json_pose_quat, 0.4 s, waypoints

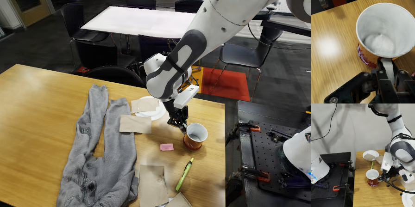R 434 -57 81, -52 23 -82, 40 92 0, 13. Camera 453 402 696, 17 -67 -72, -97 -25 1
{"arm": {"position": [0.434, -0.057, 0.081], "rotation": [0.291, -0.195, -0.935, -0.060], "gripper": 0.013}}

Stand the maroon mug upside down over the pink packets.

{"arm": {"position": [0.422, -0.055, 0.126], "rotation": [0.167, -0.364, -0.914, -0.066], "gripper": 0.000}}
